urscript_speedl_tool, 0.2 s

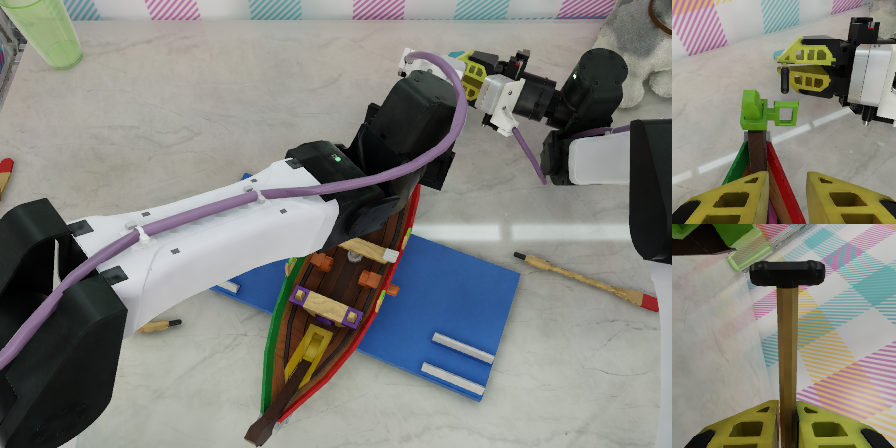R 147 612 556, -91 -5 40, 25 -85 47, 6. L 87 547 416, 31 54 78, 92 5 -40, 18. Camera 714, -2 89 46, 100 2 0

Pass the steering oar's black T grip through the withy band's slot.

speedl(in_tool([0.010, -0.010, -0.005, 0.00, 0.01, 0.01]), a=5) # right
rq_move(255) # right
speedl(in_tool([0.000, 0.000, 0.000, 0.00, 0.00, 0.00]), a=5) # left
rq_move(203) # left
